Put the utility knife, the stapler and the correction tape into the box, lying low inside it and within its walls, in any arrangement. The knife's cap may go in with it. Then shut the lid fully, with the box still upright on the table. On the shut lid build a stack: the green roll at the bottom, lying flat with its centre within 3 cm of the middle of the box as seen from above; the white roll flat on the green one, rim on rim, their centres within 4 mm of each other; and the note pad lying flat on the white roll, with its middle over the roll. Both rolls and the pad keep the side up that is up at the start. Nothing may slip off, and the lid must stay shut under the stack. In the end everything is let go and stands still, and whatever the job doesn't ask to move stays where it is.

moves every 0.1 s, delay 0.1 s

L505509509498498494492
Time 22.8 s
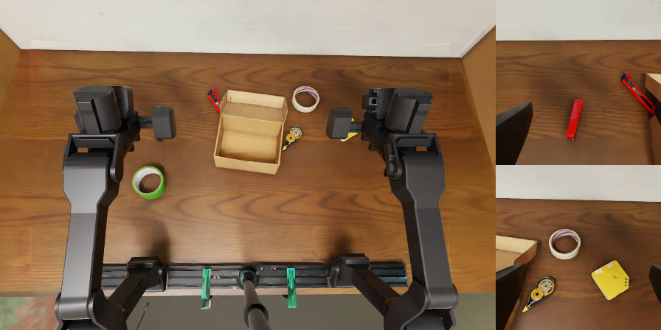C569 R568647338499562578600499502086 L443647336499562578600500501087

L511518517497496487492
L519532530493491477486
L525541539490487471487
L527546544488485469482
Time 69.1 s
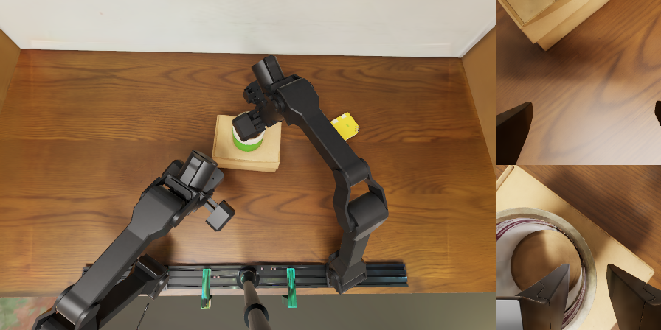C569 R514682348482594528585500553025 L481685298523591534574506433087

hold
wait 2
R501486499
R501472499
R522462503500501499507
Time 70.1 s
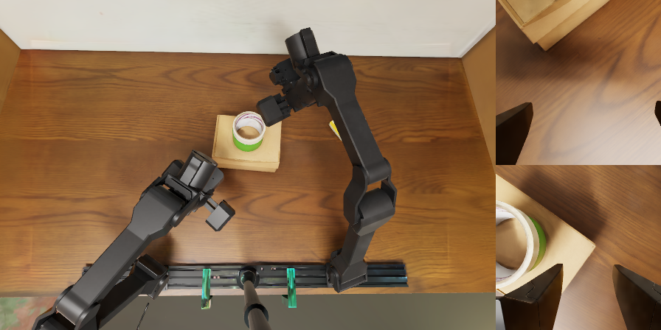C569 R532666351485595528587499549037 L481685298523591534574506433087

R572495512498505498509
R569509512498504498515
R566519511498502498509
R559536510498500499515
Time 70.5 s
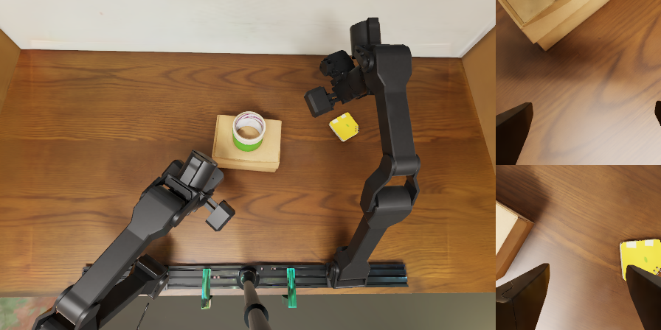C569 R561667356489596526590499543056 L481685298523591534574506433087

R552546510498498500509
R544557509498496500514
R540560508498495500508
R533562508499495500513
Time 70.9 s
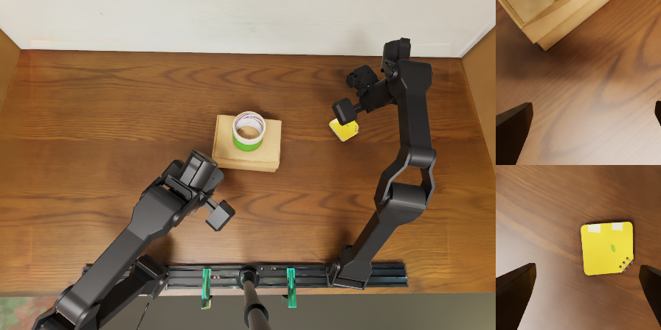C569 R581686359488597523589500546075 L481685298523591534574506433087

R530562508499496500507
R517549507500498500505
R504536507
R498517504
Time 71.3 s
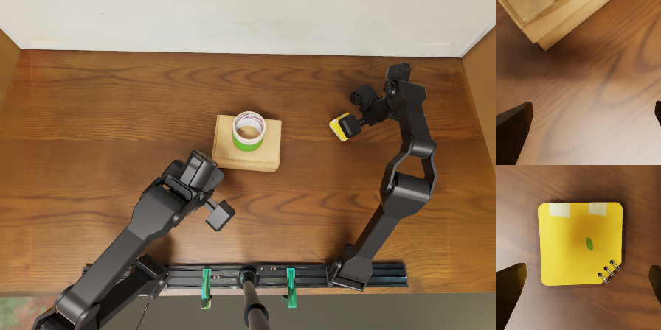C569 R591708361487597522587500550086 L481685298523591534574506433087

R498506501
hold
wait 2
R498512502499498500500
R494523503499496500500
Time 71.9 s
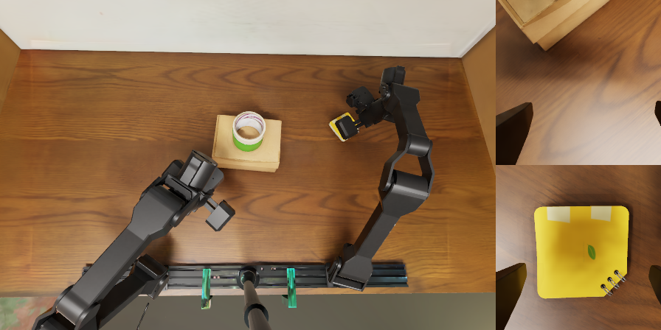C569 R590711362487597522586500551086 L481685298523591534574506433087

R494526504
R495522504
R498512503
R500505501
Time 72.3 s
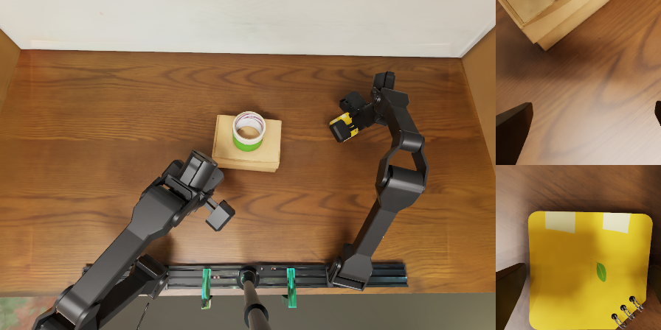C569 R588720364486597521585501553086 L481685298523591534574506433087

hold
hold
R501500500501500500460
R500500500500500500460
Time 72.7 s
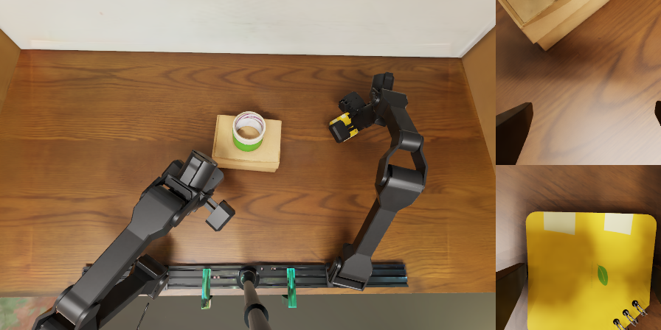C569 R588720364486597521585500553081 L481685298523591534574506433087

R500500500500500500460
R500499500500500500460
R500486499500500500460
R500472499
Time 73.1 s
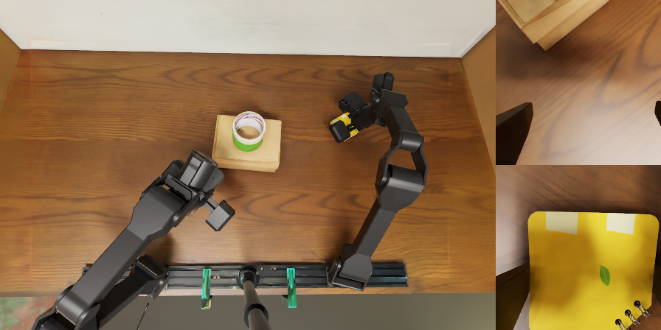C569 R588720364486597521585501553076 L481685298523591534574506433087

R500450500
R499436498500501500490
R490431495500500500490
R480434492500498500490
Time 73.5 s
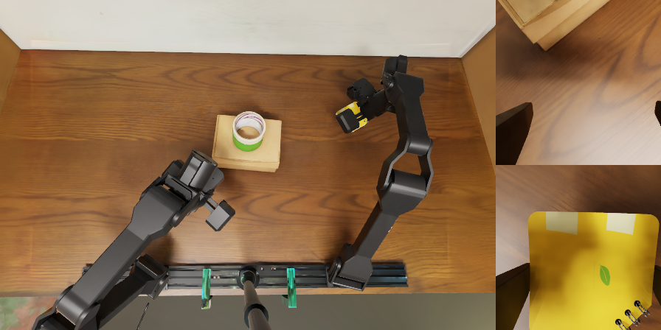C569 R588700363486597521585500553076 L481685298523591534574506433087

R460449486500493500490
R445462482500490500490
R435476480500486501490
R434483479500485501490
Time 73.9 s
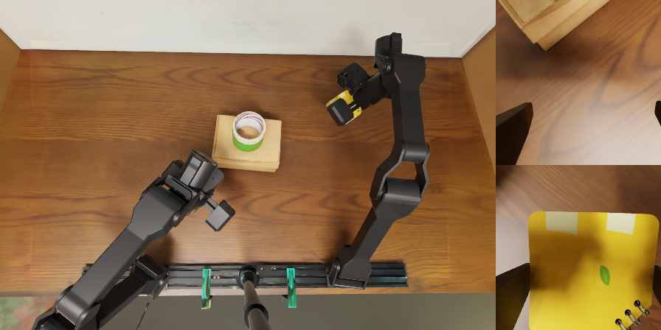C569 R571680358484597520579500562076 L481685298523591534574506433087

R433487478500484500490
R433487478500484500490
R432487478500483500490
R433487479500483500490
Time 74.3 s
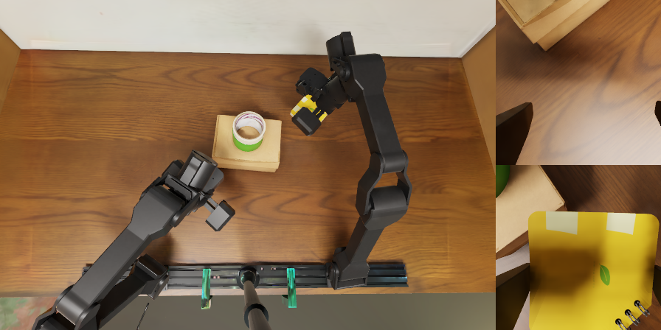C569 R543675350480597515563501578076 L481685298523591534574506433087

R434487479500483500490
R434488479500483500490
R449491484500487500490
R465494489501492501490
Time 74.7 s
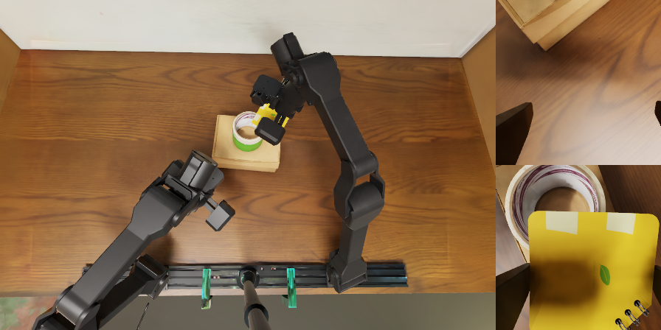C569 R517670342477597510543501590076 L481685298523591534574506433087

R485497496501497501490
R495499499
hold
hold
